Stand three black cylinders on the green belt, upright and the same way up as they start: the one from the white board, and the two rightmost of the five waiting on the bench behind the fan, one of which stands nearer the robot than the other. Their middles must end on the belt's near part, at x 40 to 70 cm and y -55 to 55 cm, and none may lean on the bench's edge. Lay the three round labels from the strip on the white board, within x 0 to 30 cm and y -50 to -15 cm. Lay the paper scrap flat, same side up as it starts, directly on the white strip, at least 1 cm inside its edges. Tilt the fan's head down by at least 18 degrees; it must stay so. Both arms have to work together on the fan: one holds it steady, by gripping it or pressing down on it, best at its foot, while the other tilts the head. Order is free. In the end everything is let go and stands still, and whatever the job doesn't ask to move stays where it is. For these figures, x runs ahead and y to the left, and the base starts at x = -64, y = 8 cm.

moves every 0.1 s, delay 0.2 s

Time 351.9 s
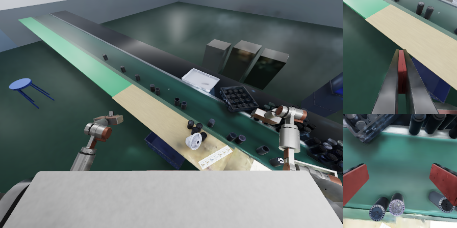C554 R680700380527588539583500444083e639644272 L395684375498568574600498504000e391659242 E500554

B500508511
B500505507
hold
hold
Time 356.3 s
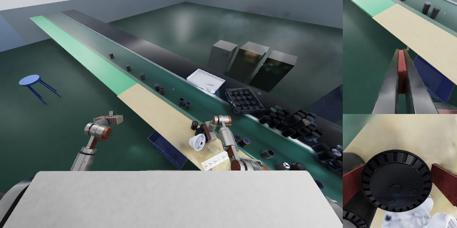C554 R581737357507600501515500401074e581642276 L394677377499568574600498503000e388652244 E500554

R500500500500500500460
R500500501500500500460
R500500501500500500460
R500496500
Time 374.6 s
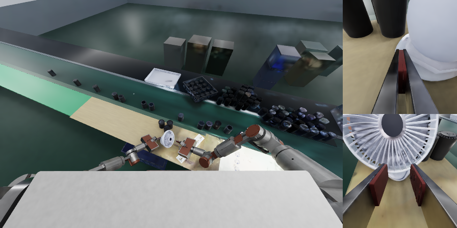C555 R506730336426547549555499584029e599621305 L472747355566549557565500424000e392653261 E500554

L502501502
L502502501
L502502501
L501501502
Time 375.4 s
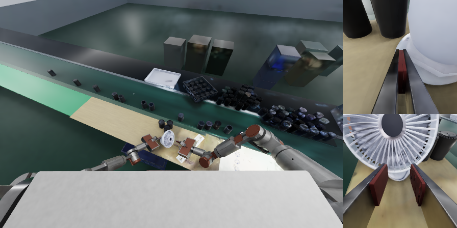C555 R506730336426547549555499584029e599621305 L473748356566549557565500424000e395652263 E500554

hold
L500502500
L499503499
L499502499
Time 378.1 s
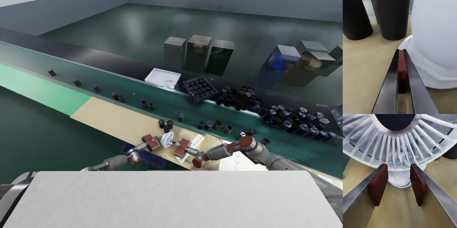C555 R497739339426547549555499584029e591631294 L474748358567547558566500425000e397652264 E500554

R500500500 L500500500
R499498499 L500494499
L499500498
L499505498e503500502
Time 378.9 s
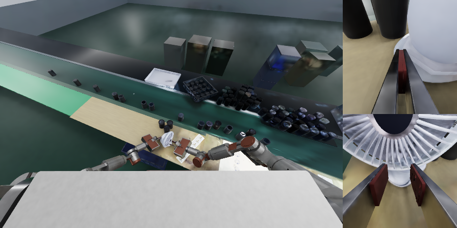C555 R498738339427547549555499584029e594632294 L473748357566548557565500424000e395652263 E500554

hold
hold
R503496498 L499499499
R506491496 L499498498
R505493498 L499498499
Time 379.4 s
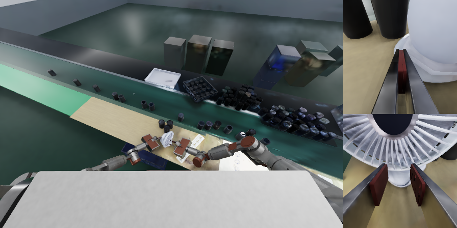C555 R497738339426547548555499584029e594631295 L473748357566548557565500424000e395652263 E500554

R511487496 L491490492
R515478490 L482481485
R522471490 L479479481
R525467488 L481475482
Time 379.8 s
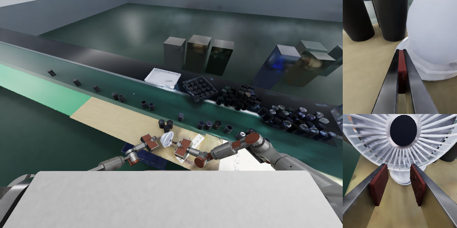C555 R500732335426547548554499584029e600628298 L471745355566548558565501424000e389653259 E500554

R527466487500500500540 L486474487500500500540
R526466487500500499540 L490474491500500500540
R516480494500501499537 L495485496500500500540
R506495501500501500516e510499498 L498497498500500500540
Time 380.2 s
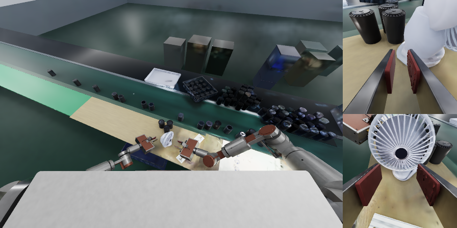C555 R509718329426547548554499584057e614620304 L464734349566548558565501424027e375653249 E500554

R501501500500500500505e504503496 L500500499500500500534
L500500500500500500514
hold
hold
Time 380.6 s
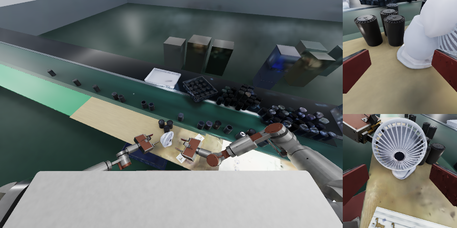C555 R512715329426547548554499584083e619617304 L463731348566548558565501424083e371652247 E500554

hold
hold
hold
hold
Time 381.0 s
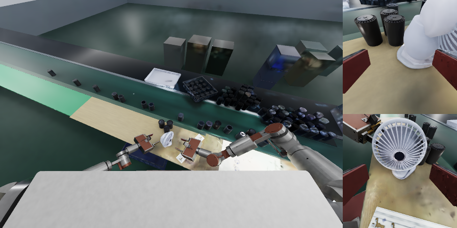C555 R512715329426547548554499584083e619617304 L463731348566548558565501424084e371652247 E500554

hold
hold
hold
hold
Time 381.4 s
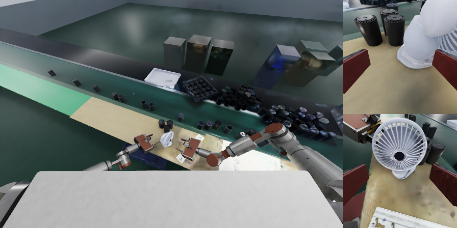C555 R512715329426547548554499584083e619617304 L463731348566548558565501424084e371652247 E500554

hold
hold
hold
hold
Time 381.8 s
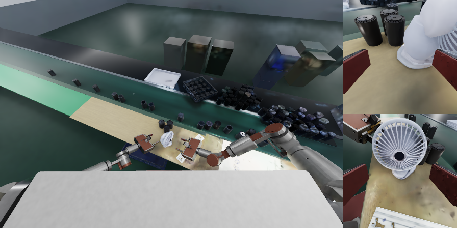C555 R512715329426547548554498584083e619617304 L463731348566548558565501424084e371652247 E500554

done
